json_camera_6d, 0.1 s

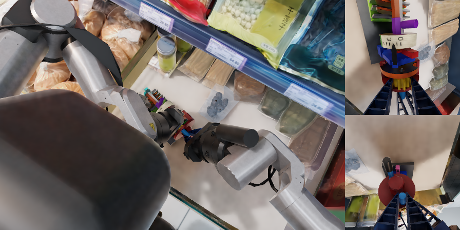R 45 58 777, -37 -8 92, -72 65 -24, 11. L 15 33 785, 36 -5 93, 62 -73 -28, 30. Camera 886, 0 -33 -94
{"right": {"position": [0.045, 0.058, 0.777], "rotation": [0.581, 0.756, 0.302, -0.723, 0.650, -0.235], "gripper": 0.011}, "left": {"position": [0.015, 0.033, 0.785], "rotation": [-0.697, -0.679, 0.233, 0.622, -0.733, -0.277], "gripper": 0.030}}

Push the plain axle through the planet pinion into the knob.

{"right": {"position": [0.045, 0.058, 0.778], "rotation": [0.584, 0.757, 0.294, -0.724, 0.649, -0.234], "gripper": 0.023}, "left": {"position": [0.015, 0.033, 0.785], "rotation": [-0.697, -0.678, 0.231, 0.621, -0.733, -0.277], "gripper": 0.029}}
